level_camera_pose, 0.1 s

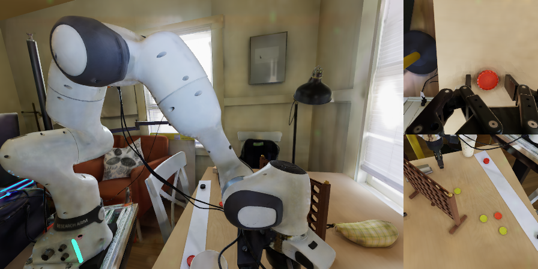R 168 479 318, 0 100 0, 21 0 98, 53. Camera 492, -1 19 98, 100 5 0
R542620330500600500521500598053

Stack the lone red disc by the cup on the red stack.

R542620330500600500521500598013
